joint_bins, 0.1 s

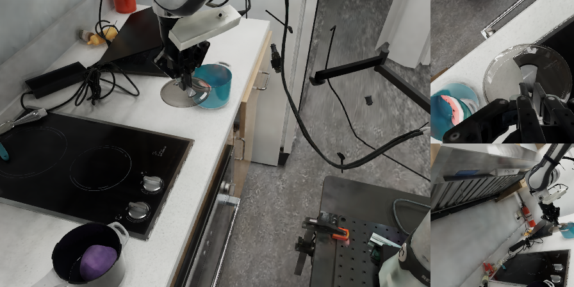R joints -25 7 6 -110 -2 116 19, 547 -194 183, -4 -1 -100, 59 80 -3, 12. Camera 296 437 665, 20 -68 -70, -96 -28 0

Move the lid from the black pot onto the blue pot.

123 133 125 134 129 127 120 0
